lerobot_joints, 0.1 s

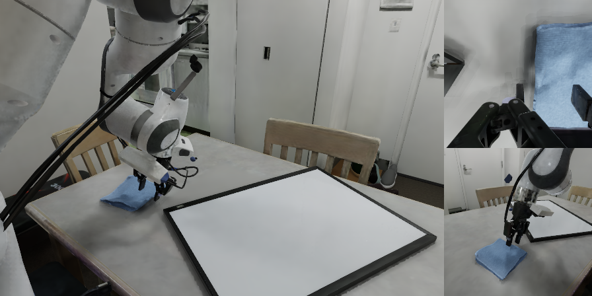R joints -8 36 33 -129 3 163 3, 468 296 30, -8 33 -94, -18 92 34, 56. Camera -14 -364 537, 72 56 -41, 62 -79 0
{"j1.pos": -8.4, "j2.pos": 35.7, "j3.pos": 33.5, "j4.pos": -129.2, "j5.pos": 3.4, "j6.pos": 163.1, "j7.pos": 3.4, "grip.pos": 64}

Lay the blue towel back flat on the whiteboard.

{"j1.pos": -8.4, "j2.pos": 37.3, "j3.pos": 33.4, "j4.pos": -128.1, "j5.pos": 3.2, "j6.pos": 163.9, "j7.pos": 2.3, "grip.pos": 64}
